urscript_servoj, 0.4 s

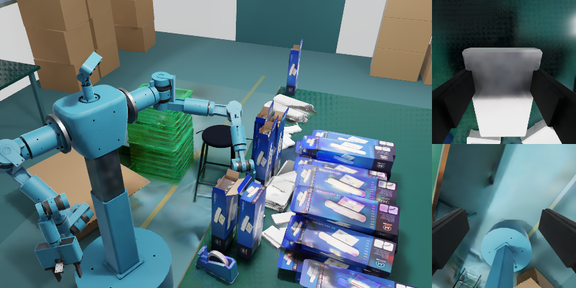R joints 133 -108 91 115 -27 -142 -153, 381 -410 238, 23 0 -97, -63 -76 -15, 72. L joints 6 54 39 -74 -99 49 140, 522 484 41, -1 0 -100, -6 100 0, 53. Torso joints 259. Base. Head 41 39. Camera 1402 -683 1454, -57 60 -56, 72 69 0
servoj([2.3147, -1.8920, 1.5879, 2.0055, -0.4753, -2.4781, -2.6731]) # right
rq_move(0) # right
servoj([0.0972, 0.9398, 0.6800, -1.2967, -1.7223, 0.8469, 2.4488]) # left
rq_move(67) # left
set_torso([0.259])
set_base([0.000, 0.000, 0.0000])
set_head([0.7223, 0.6818])

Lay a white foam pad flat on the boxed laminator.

servoj([-0.1071, 0.8521, 0.6604, -1.4815, -1.7316, 0.9973, 2.1551]) # left
rq_move(88) # left
set_base([0.000, 0.000, 0.0003])
set_head([0.7211, 0.6828])
